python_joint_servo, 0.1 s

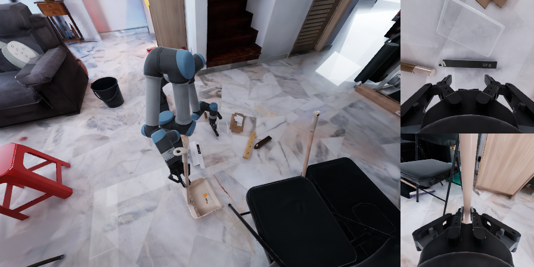R joints -311 -93 154 -190 -47 -45, -3 -717 485, 22 -79 -57, -95 -31 7, 17. L joints -231 -31 110 -169 -90 -52, 445 -88 70, 0 0 -100, 2 -100 0, 85. Camera -18 -997 1227, 21 59 -78, 93 -36 -2
right.servo_j([-5.427, -1.630, 2.694, -3.314, -0.817, -0.784])
right.gripper.move(0.017)
left.servo_j([-4.033, -0.539, 1.911, -2.945, -1.573, -0.911])
left.gripper.move(0.085)

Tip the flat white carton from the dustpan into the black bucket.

right.servo_j([-5.489, -1.728, 2.679, -3.026, -0.696, -1.036])
right.gripper.move(0.000)
left.servo_j([-4.032, -0.567, 1.926, -2.927, -1.574, -0.912])
